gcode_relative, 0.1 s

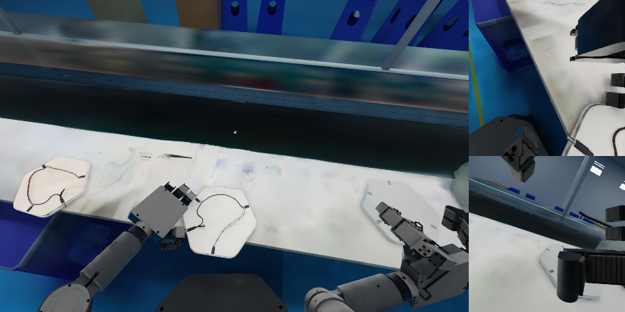R 361 -440 197, 95 -3 -32, 13 95 29, 124, tips -61 -28 152, -103 -170 146, -78 -190 142, -6 -90 64. L 400 143 40, -22 27 -94, 97 -1 -23, 124, tips -62 49 146, -91 185 128, -72 216 121, -11 105 33. Camera 244 -41 623, 56 -1 -83, -1 -100 1

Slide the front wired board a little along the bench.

T1 G91 G1 X1.1 Y5.4 Z-2.1 A-1.1 B0.7 C1.7 S124.0
T2 G91 G1 X1.4 Y1.2 Z3.6 A0.0 B0.0 C0.0 S123.5
